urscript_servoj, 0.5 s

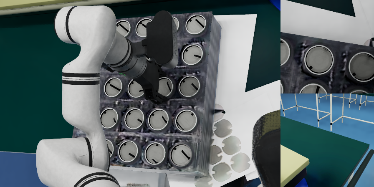R joints 12 116 -44 -115 -132 -92 147, 430 -317 200, 79 23 -58, 28 -96 1, 62. L joints -48 -92 91 73 132 110 -102, 373 260 94, 0 0 -100, -98 20 0, 49. Camera -5 1 936, 39 32 -87, -20 -89 -42
servoj([0.2150, 2.0204, -0.7673, -2.0085, -2.2963, -1.6085, 2.5705]) # right
rq_move(0) # right
servoj([-0.8424, -1.6140, 1.5903, 1.2758, 2.3069, 1.9202, -1.7865]) # left
rq_move(52) # left

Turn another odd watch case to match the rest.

servoj([-0.7841, -1.5059, 1.5793, 1.5020, 2.1522, 2.0528, -1.8132]) # left
rq_move(18) # left
